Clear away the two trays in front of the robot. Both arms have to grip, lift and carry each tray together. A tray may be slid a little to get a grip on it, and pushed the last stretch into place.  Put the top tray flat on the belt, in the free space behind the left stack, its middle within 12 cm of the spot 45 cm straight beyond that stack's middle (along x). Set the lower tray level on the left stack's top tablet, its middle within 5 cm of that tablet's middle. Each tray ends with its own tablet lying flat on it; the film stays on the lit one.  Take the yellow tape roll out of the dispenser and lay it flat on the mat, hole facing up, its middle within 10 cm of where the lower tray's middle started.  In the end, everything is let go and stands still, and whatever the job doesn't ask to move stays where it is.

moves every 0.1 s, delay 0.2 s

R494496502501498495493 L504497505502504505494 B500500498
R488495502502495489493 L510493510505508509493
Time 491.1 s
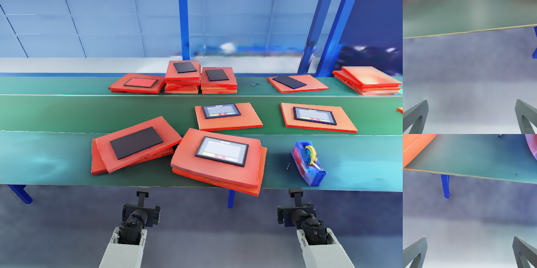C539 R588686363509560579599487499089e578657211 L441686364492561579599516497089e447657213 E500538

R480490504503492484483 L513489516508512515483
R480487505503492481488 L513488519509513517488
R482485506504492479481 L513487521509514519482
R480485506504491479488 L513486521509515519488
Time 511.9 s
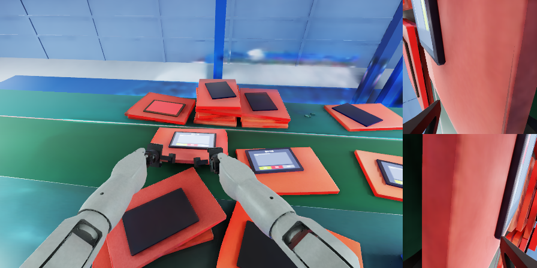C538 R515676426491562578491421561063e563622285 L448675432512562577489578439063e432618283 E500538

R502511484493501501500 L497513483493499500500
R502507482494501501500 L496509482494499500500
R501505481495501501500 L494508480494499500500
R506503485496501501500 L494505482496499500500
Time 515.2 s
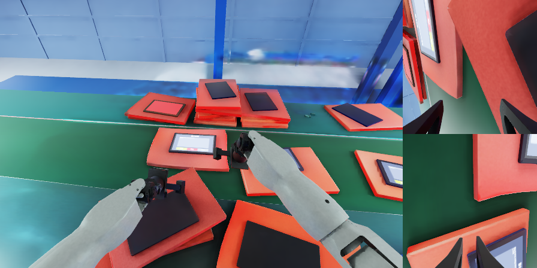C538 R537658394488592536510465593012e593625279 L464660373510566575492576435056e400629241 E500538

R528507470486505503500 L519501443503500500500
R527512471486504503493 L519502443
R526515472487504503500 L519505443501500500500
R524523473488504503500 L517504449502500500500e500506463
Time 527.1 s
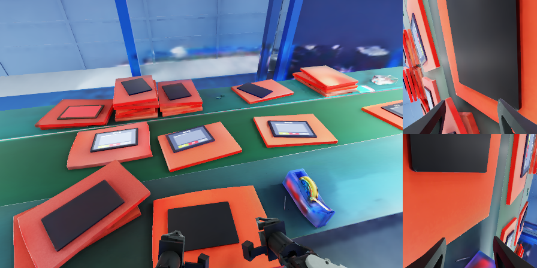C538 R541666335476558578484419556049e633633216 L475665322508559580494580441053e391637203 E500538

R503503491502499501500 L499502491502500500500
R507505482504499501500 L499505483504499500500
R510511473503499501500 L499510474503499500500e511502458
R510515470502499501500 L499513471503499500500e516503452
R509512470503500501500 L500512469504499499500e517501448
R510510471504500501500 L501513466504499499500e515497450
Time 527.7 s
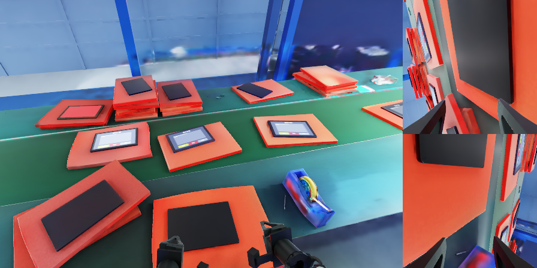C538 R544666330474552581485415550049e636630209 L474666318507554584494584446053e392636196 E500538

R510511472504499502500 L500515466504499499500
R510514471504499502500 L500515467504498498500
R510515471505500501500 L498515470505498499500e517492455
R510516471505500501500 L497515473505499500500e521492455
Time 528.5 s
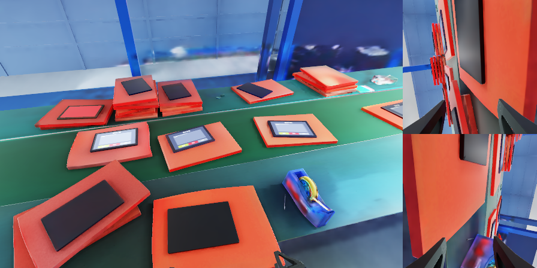C538 R552673310470531590490405529049e640622189 L473673297506531595497595469053e405633163 E500538

R500529496511500505500 L500529497511499499500e526509490
R498528504510501504500 L500529504510499499500
R493521512508501503500 L501521514509500499495
R491512520507501503500 L501513522507499500495
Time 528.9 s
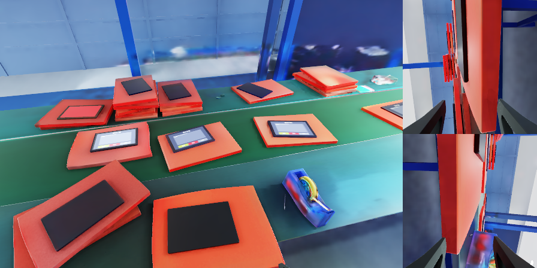C538 R554684308469514594495401513049e635626185 L474683295506515599499599485053e413634159 E500538

R491502526506500502496 L500505526505499500495
R492498528505500501500 L501501528505500500500
R492498525504500501500 L501500525504500500500
R493500521504500501500 L500502522503499500500
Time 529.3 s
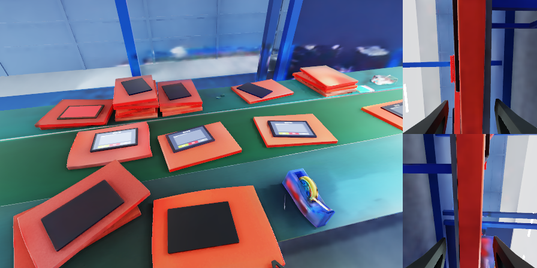C538 R551686316469506595498400506046e627634187 L474686303506506600499600494046e418640164 E500538

R494501511502500501460 L500501513502500499460
R496501503501500501460 L501502504500500500460
R498502500500500501469 L500502500500500500470
R498501499500500500482 L499502499500500500482
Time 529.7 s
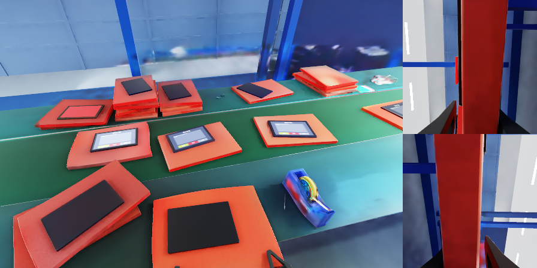C538 R549686322470503595499400502025e624637191 L475686309506503600500600497025e420643168 E500538

R498501499500500500483 L499502499500500500483
R499501499500499500483 L499501499500500500483
hold
hold
R498501499
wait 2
R499494499501500500490 L500495500501500501490
R499488499503500501490 L500488500502500501490
R500476500504500501490 L500477500503500501490
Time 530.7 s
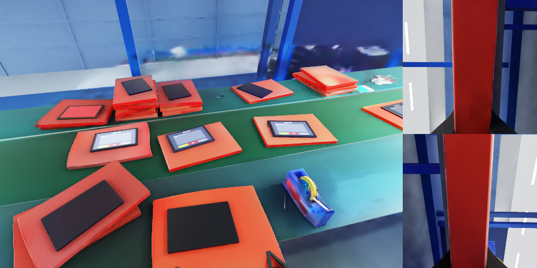C538 R549686321470502595499400502018e624637191 L474686309506503600500600497018e420643168 E500538

R500463502505500501490 L501466500504500501490
R499453501505500501490 L503454502505500501490
R499446502506500501490 L503447504506501501490
R498449503505500501490 L502451504505501501490
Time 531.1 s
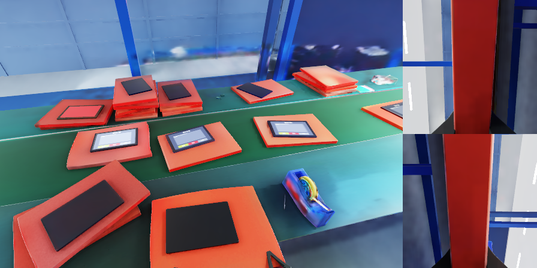C538 R549680320470503595500400503018e626635190 L474679308505504600500600496016e417641166 E500538

R498456502505499500490 L502457503505501501490
R499472501504499500490 L503473502504501500490
R499483500504499501490 L502484502504501501490
R499490501503500501490 L502490503503500501490
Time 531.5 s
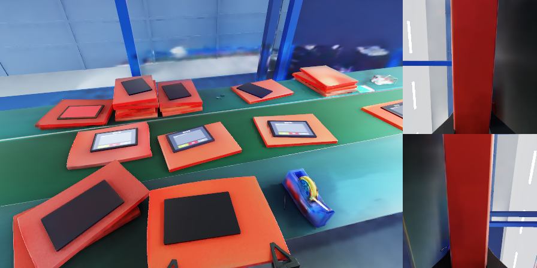C538 R549666321470501595500400501018e631632190 L474666308505502600500600498016e414639165 E500538

R499490502503500501490 L502491503503500501490
R499489501504500500490 L502490503503501501490
R499488502504499500490 L502489503504501501490
R499489502504499500490 L501491503503500501490
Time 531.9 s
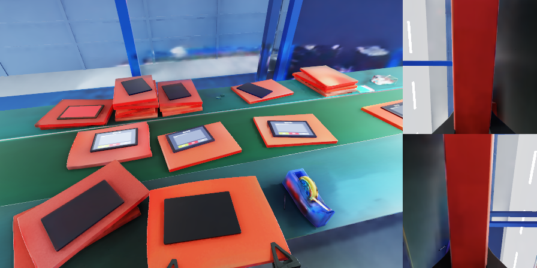C538 R549667320470502595500400502018e631631189 L474666308505503600500600497016e413639165 E500538

R499493501 L501494502
R498496500 L501497501
R498498500
R498498500
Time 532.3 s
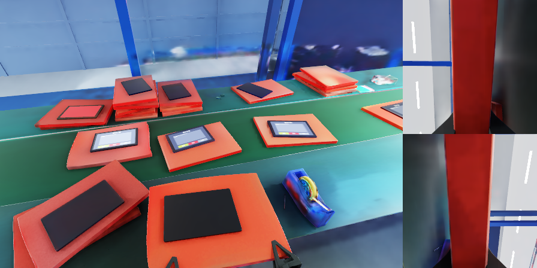C538 R549665321470499595501400499017e631631190 L474664309505500600499600500016e413639166 E500538

hold
hold
hold
hold
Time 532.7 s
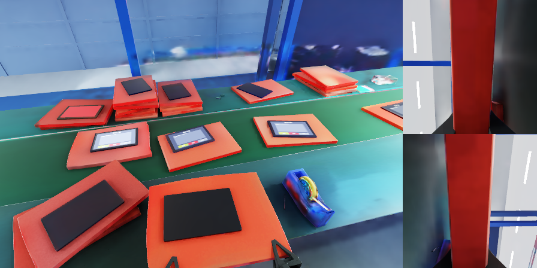C538 R549664321470498595500400498017e631631190 L474664309505500600499600500016e413639166 E500538

hold
R486500506500498500490 L488501499500498500490
R472500512500495500490 L475501499500495500490
R460501518500493500490 L463501498500493500490
R455501519500493501490 L460501497500492500490
R452501521499492501490 L457501496500492500490
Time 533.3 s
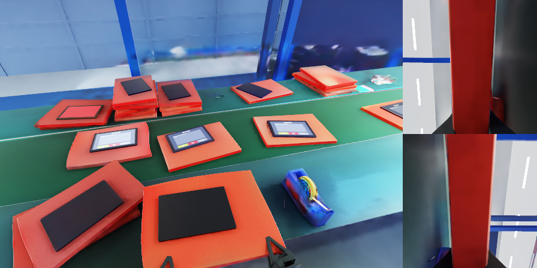C538 R547662321467498594499400497017e632632190 L472662307503500600499600500016e415636163 E500538

R451501521499492501490 L457501496500491500490
R449501522499491501490 L456501497500491500490
R448501523500491501490 L455501497500491500490
R445501523500491501490 L454501497500490500490
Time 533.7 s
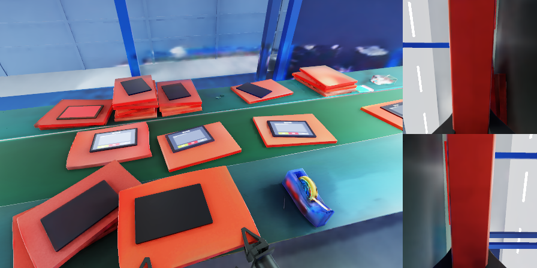C538 R528662329456498590499400497017e623640201 L456662307492500600499600500016e413633159 E500538

R444500523499491501490 L454501497500490500490e504495489
R443501524499491500490 L453502497500490499490
R442501524499491500490 L453502497500490499490
R440502524499491501490 L452502497500489500490
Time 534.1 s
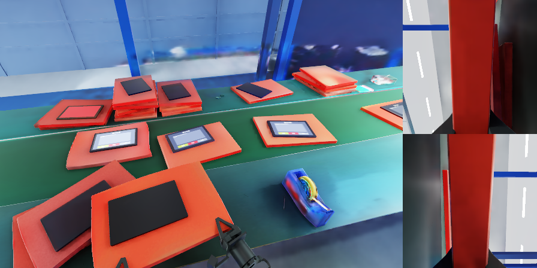C538 R508662337445497583500400497017e611647214 L438662307480499598499600500016e413631156 E500538

R439501524499491501490 L452501498500489500490
R438500524499491501490 L452500498500489500490
R438500523499491500490 L452501498500489500490
R438500523499491501490 L453501498500489500490e510505499
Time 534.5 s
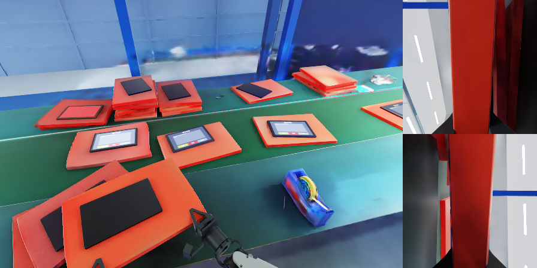C538 R485662346434497575500400497017e597650228 L421662306467500594499600500016e415631154 E500538

R439501522498491500490 L454502498500490500490e512506500
R442501521499492500490 L458503499500490500490
R446502520499493501490 L460503500501491500490
R453505518499494501490 L465505501501492500490
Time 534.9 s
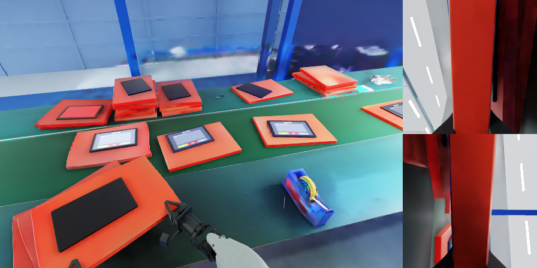C538 R462663354424498565500400497017e581650243 L404663306454500589499600500016e418632154 E500538

R457506515498495501490 L469507500500493500490
R467509512498496501490 L476509500500494500490
R473510510498497501490 L480510500500495500490e512509506
R483511507 L487511499501497500490e514509505
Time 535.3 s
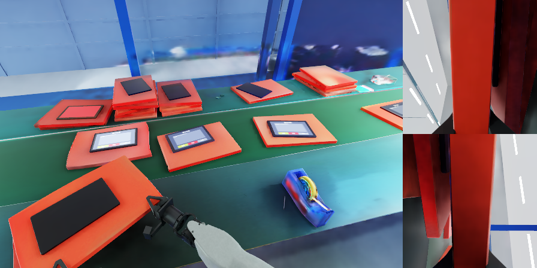C538 R445665360418498558501400497017e567647253 L391665307446500584499600499016e420635156 E500538

R490512504 L491513498
R496512502 L496512499
R498512502497502500490 L496511499499499499490
R498508502497502500490 L497507499
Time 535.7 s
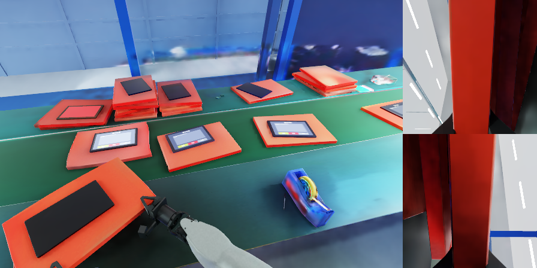C538 R440670362417498555501400497017e560646257 L388670307444500583499600500016e424637158 E500538

R498506502 L497505499
R498505501498501499530 L497505499499499499532
R498505501498501499530 L497504498499499499532
R499505502497502500525 L497505498499499498526
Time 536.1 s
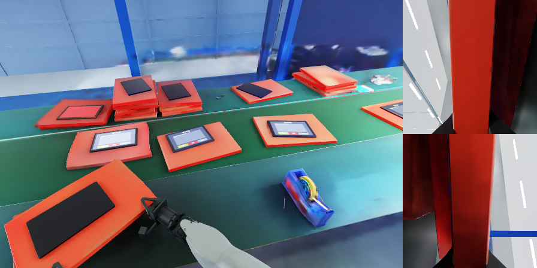C538 R440671362417498555501400497019e559645257 L388671307444499583499600500018e424638159 E500538

R502509504495503500506 L496508497499499497506
R503512503495503499500 L496508496498499497500
R502509501497502499500 L497506497
R502506502 L498504498
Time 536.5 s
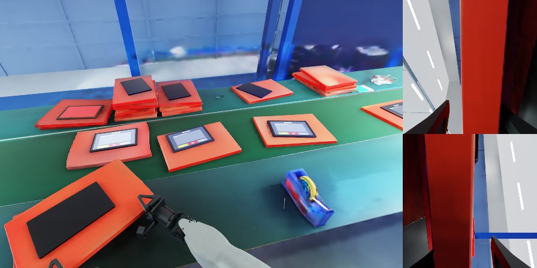C538 R438669362416497554501400496044e559645257 L388670307444498583498600500045e424638159 E500538

R506504498 L502504494
R509503495 L506503490
R516502489 L511503483e513496485
R523504487 L515501478e517494481
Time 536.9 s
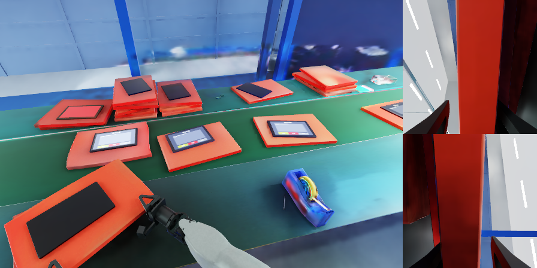C538 R438669362417498555501400498044e560645257 L387671306444500583499600499045e424637158 E500538

R530507484 L518501474
R531507483 L519502472
R526505484 L517502475
R522504487 L515502479
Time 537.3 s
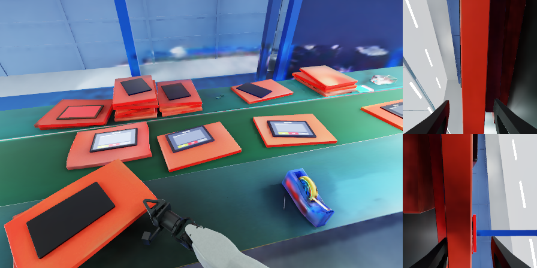C538 R446669355416498555501400498044e568648252 L393671297443500582499600499045e429634150 E500538

R514502493 L508501488
R507501498 L503500496e507500497
R503501501
hold
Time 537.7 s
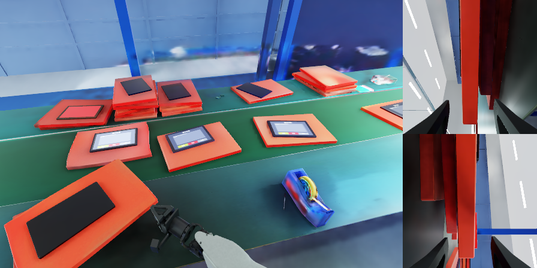C538 R452671351416498555501400498044e575649248 L397672291443501582499600499045e432632145 E500538

hold
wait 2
R513491501498501501500
R525482502497502503500
R541474502496504505500
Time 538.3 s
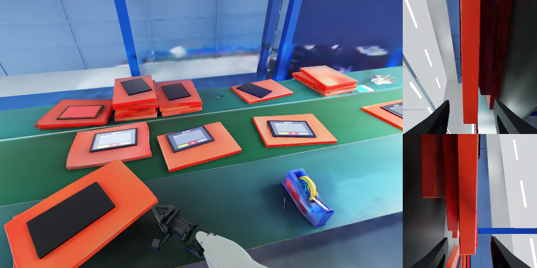C538 R452670352417499555501400499044e576649248 L397672291443500582499600499045e433632145 E500538

R552476504494505504500
R558483501490507507500
R560486500488508509500
R562493499486510511500
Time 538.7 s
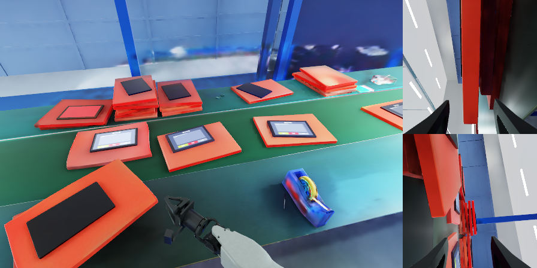C538 R468659354421497561509401506044e586650242 L397671291443500582499600499045e433632145 E500538

R564498499484511513500
R564501498483512514500
R564501498483512514500
R563499498483512513500
